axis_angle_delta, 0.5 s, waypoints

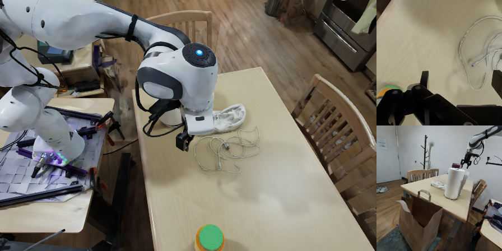R 561 -140 290, -2 2 -100, 59 81 0, 79. Camera 551 -534 938, -1 57 -82, 100 0 -1

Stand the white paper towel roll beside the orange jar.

position: -4.2 20.0 4.4; rotation: -0.04 -0.06 1.00 22.6; gripper: 7.5
